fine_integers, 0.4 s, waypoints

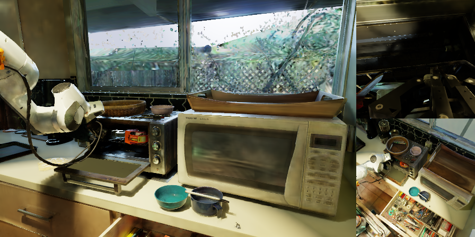R 738 211 151, 64 18 -74, -12 98 14, 3. Camera 25 -605 436, 86 48 -19, 48 -88 -1
73803,21105,15102,-890,24206,2217,305

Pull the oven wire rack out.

66458,20157,14963,-552,25574,2094,0
